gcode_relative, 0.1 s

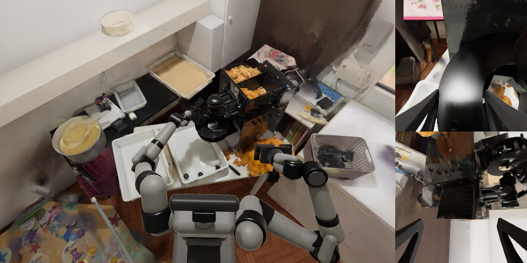R 279 -258 561, 77 -3 -63, 2 100 -2, 89. L 628 8 312, 50 -64 -58, -77 -63 3, 55. Camera -146 0 1324, 54 4 -84, 3 -100 -2

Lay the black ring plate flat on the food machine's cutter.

T2 G91 G1 X0.7 Y0.4 Z-4.0 A0.3 B0.1 C0.0 S13.8
